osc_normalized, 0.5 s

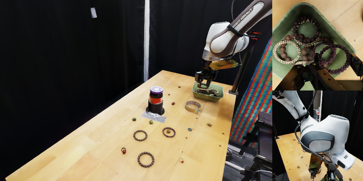R 510 -177 88, 2 -3 -100, 58 81 -1, 59. Camera 357 658 484, 55 -67 -50, -78 -63 -1

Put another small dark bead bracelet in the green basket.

[0.002, -0.047, -0.128, -0.004, -0.001, -0.009, 0.56]
